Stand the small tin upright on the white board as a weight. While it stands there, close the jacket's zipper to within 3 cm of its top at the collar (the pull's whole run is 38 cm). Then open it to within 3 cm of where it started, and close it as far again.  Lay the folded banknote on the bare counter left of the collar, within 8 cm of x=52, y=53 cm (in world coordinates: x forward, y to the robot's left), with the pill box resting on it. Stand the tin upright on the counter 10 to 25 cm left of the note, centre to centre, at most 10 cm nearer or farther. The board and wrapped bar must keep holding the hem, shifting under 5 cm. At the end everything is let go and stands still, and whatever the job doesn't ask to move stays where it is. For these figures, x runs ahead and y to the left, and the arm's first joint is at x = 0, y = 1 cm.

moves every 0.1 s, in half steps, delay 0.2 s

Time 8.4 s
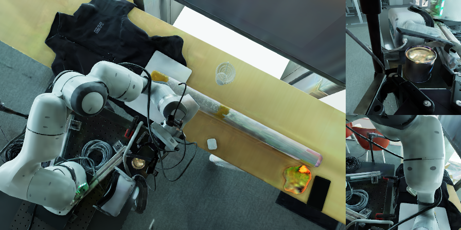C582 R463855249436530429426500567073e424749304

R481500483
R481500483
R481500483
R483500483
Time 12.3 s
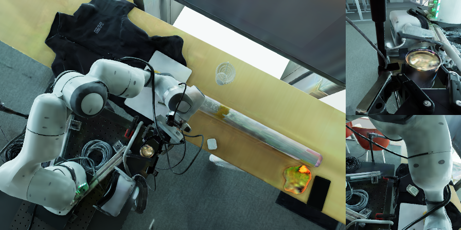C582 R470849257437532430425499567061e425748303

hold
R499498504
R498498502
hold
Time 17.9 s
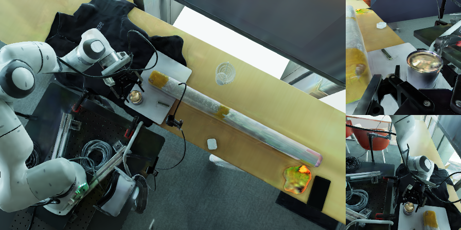C582 R459858319557533425420500440080e367747309

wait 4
R488486510507502505500
R474474525512506508500
R463462545521510513500
R457454556527516515500
R462456560541530513500
R472462560550542509500
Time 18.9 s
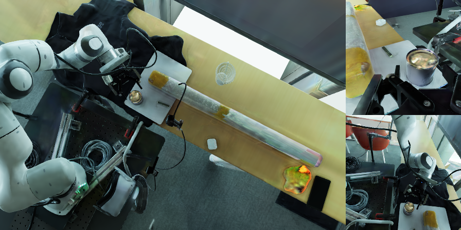C582 R455855324553541426418501442080e368741308

R483470562558552506460
R494478566563556503460
R499486571565556503460
R499490573567556500465
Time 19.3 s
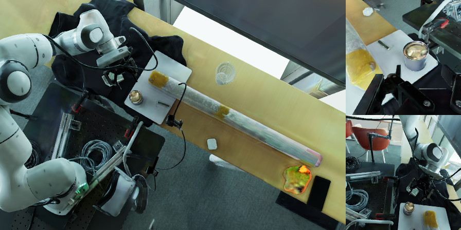C582 R451850332537560429409508459072e371732305

R495498572567558500474
R492504567565558501483
R491512563565558501492
R493518562565558501500
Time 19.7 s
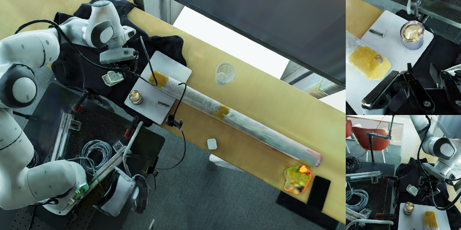C582 R451848343518582446402515490036e379723302

R492526560563558501500
R492530560563558503500
R491530554557554502500
R492526548553548503500
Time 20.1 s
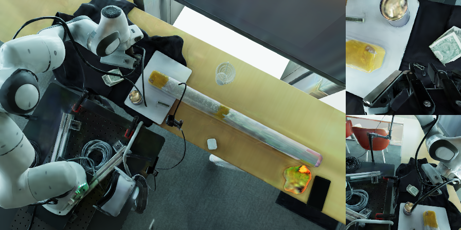C582 R451850354505596474403512523032e383717299

R493516532535534502500
R495506517520520500500
R497500509508508501500
R497498509506504501500
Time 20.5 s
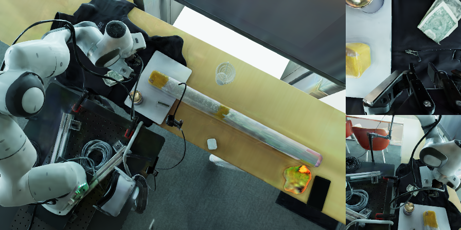C582 R450855360501600497411502545032e386714297

R499498506
R501500506
hold
hold
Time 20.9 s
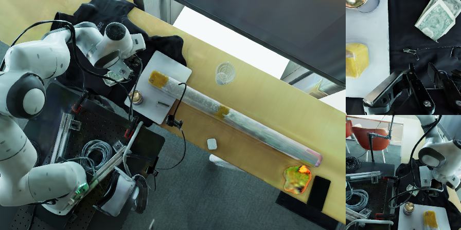C582 R450854361501600500412501547032e387713296

hold
hold
hold
hold
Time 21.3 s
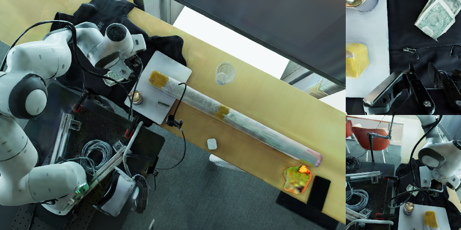C582 R450854361500600501412500548032e388713296

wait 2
R502518498
R502530498
R502534498
R504538499
R506540501
R508540501
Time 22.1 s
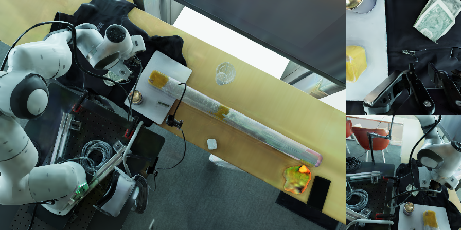C582 R449856361500600501412499548032e389713296

R509540503
R511534504
R511532504
R509532504
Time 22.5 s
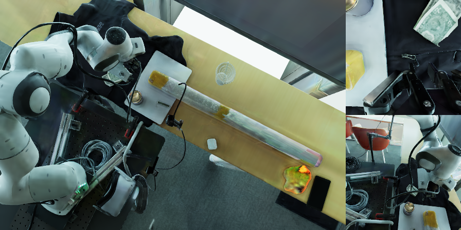C582 R448860360500600500413500549032e389715297

R509532504
R509528504
R509524506
R511520506
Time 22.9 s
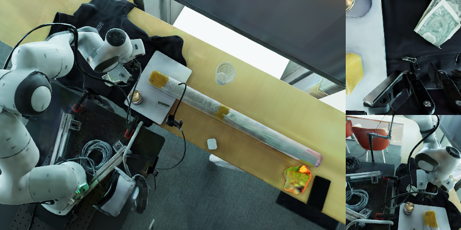C582 R448862359500600500413500549032e389716298

R512516508
R512516508
R510516508
R510514508500498498468
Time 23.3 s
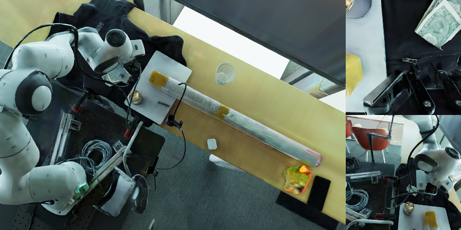C582 R448863359500600500413500549032e389717299

R510512508500498498468
R507508507500500498471
R505502505500500500480
R502498502500500500490
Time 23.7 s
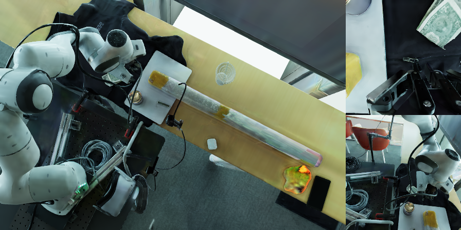C582 R449865359500600500412500548015e389718300

R500494502500500500491
R500494502500502500491
R500494502500502500492
R500494502
R500494502
R500494502
R500494502
R500494502
R500494502
R500494502
R500494502
R500494502
R500494502
R500494502
R500494502
R484494511
R467494518
R431492537
R400492552
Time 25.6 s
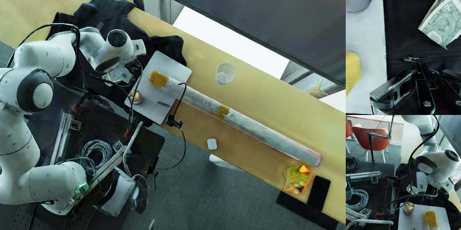C582 R449865360501600500412501547008e389719300

R379490564
R372490568
R374492567
R379494564
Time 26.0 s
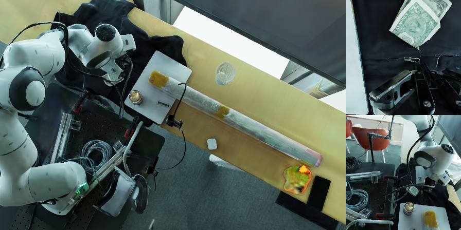C582 R433865368500600501412500547008e382719300

R385496561
R387496561
R389498560
R389498559
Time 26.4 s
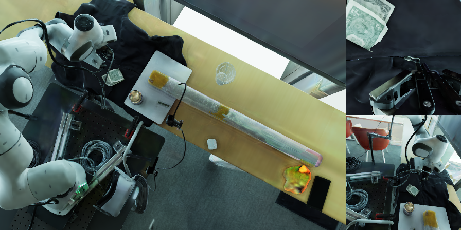C582 R416864376499600502412499547008e374720299

R389500559
R389500559495502497492
R389500559495502497492
R391502558495502497492
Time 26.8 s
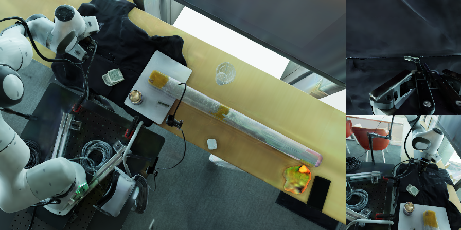C582 R398863385499600502412498547008e366723299

R391502558495502495492
R391502558495502495492
R406504551495502495492
R422504542495502495492
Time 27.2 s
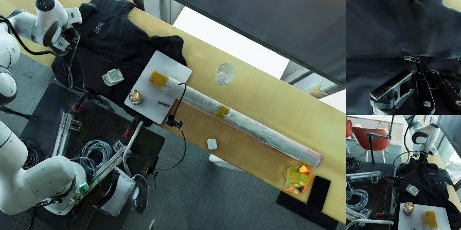C582 R380862394498600502412498547008e360728299

R450506529495504495492
R473506517495504495492
R491506508495504495492
R502504502495504495492
